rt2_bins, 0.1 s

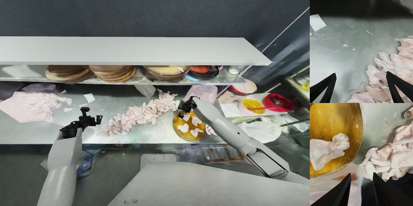R 525 -179 126, 23 9 -97, 49 85 20, 39. L 420 523 182, 71 1 -71, 1 -100 -1, 89. Base. Head 0 58. Camera 161 62 822, 52 0 -85, 1 -100 1

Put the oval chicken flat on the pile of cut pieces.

0 135 129 130 123 130 138 147 128 128 128 128 128 128 2 128 128 128 128 128
